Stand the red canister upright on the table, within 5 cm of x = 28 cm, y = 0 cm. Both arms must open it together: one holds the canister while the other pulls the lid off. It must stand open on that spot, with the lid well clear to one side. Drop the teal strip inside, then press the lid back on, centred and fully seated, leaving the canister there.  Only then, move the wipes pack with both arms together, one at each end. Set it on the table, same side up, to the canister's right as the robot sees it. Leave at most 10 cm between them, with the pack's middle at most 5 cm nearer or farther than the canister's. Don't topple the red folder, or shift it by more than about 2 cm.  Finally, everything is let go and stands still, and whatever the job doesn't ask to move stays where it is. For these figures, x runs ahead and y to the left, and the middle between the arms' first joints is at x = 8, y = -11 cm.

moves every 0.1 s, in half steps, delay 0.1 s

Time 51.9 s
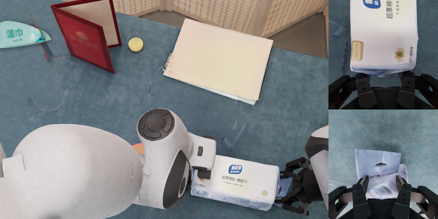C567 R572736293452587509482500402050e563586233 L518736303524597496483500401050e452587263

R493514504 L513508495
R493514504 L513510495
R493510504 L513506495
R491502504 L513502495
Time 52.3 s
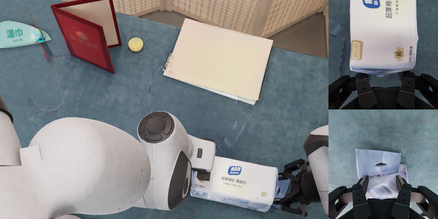C567 R572739293451587509482500402050e564586237 L518739303525597496483500401050e454588266

R490500502 L513496493
R490500502 L513496493
R490500502 L513496493
R490500502 L513496493
R490500502 L513496493
R490500502 L513496493
R490500502 L513496493
R490500502 L513496493
R490500502 L513496493
R490500502 L513496493
R490500502 L513496493
R490500502 L513496493
R504498499 L499496496
R518496498 L485494499
R526466496 L480464500
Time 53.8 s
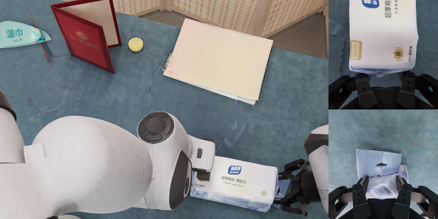C567 R573738293451587509482500402050e563586234 L517738303525597496483500402050e452587263

R530440495 L478436503
R521414495 L484412500
R515410493 L485410497
R514412491 L489412498
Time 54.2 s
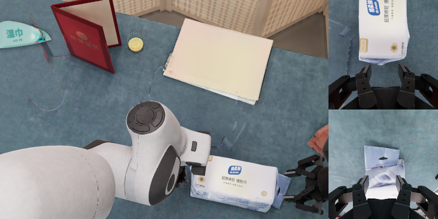C567 R578724293450586510482501402050e557587220 L514723304526596496482501402050e439587247

R517410494 L489410498
R511448495 L491448498
R505486497 L496484499
R500512498 L498510500
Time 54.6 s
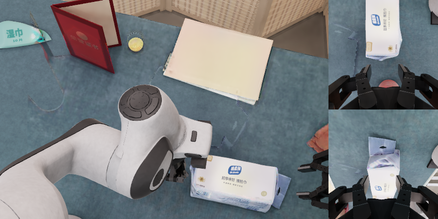C567 R579712292450586509482500402050e549590208 L513711303526597496482500402050e429590233

R502506502 L500504500
R503498503 L500496500
hold
hold
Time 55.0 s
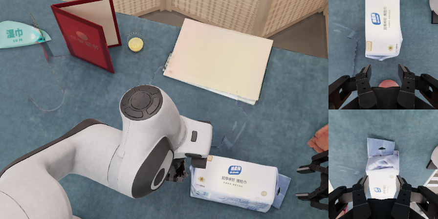C567 R580713292451586509482500402050e550589209 L513712304526597496483500402050e429590234

hold
hold
hold
hold
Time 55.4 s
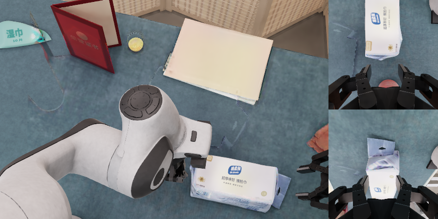C567 R580712292451587509482500402050e550589209 L513712304526597496482500402050e429590234

hold
hold
hold
hold
